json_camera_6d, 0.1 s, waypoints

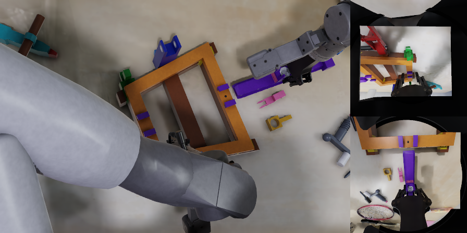R 236 -94 881, -19 23 96, -37 -92 15, 26. L -29 62 778, -30 -10 95, -91 32 -25, 39. Camera 848, 18 -23 -96
{"right": {"position": [0.236, -0.094, 0.881], "rotation": [-0.909, 0.328, -0.256, -0.373, -0.916, 0.150], "gripper": 0.026}, "left": {"position": [-0.029, 0.062, 0.778], "rotation": [0.282, 0.941, 0.188, -0.911, 0.324, -0.255], "gripper": 0.039}}

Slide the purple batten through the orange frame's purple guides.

{"right": {"position": [0.235, -0.095, 0.881], "rotation": [-0.909, 0.327, -0.257, -0.372, -0.916, 0.149], "gripper": 0.014}, "left": {"position": [-0.031, 0.062, 0.784], "rotation": [0.280, 0.941, 0.189, -0.912, 0.322, -0.255], "gripper": 0.040}}
